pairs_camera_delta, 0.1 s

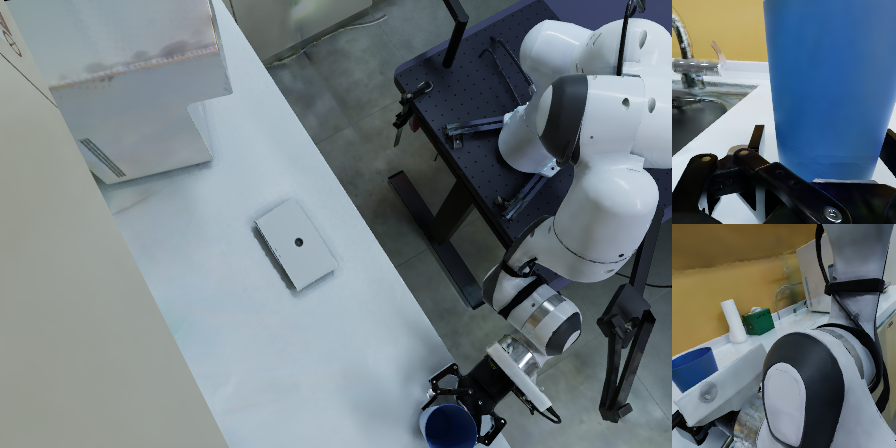R 185 375 955, -76 62 -19, -65 -73 21, 88. Camera 1082, 0 -29 -96

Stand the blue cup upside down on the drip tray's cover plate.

position x=+1 y=-3 z=+0 rotation rx=+0.2 ry=+0.0 rz=+0.0
